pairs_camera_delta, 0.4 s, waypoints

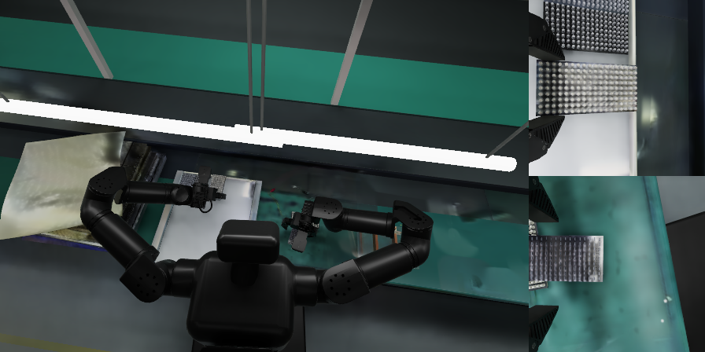R 147 243 1251, 0 42 91, -95 -29 13, 95. L -238 92 1343, 3 12 99, 99 14 -5, 67. Camera 1260, 2 -51 -86

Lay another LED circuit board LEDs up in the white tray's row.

R: position x=+1 y=+5 z=+0 rotation rx=+0.0 ry=+0.2 rz=+0.4 grip=-1 | L: position x=-3 y=-2 z=+1 rotation rx=+0.1 ry=+0.0 rz=-0.1 grip=-12
